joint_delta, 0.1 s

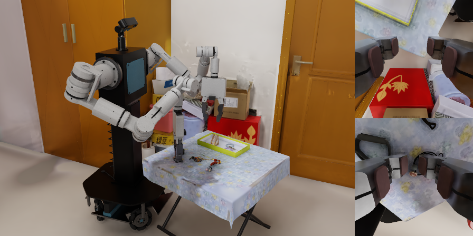R joints 152 -103 36 74 -132 117 39, 368 -73 9, 1 0 -100, 44 -90 0, 32. L joints -137 -79 129 -113 -54 135 23, 457 340 111, 0 0 -100, -100 2 0, 71. Camera 946 -1676 873, -32 88 -34, 94 34 0

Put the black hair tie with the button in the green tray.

R500500500500500500500496 L497498501503501498501499
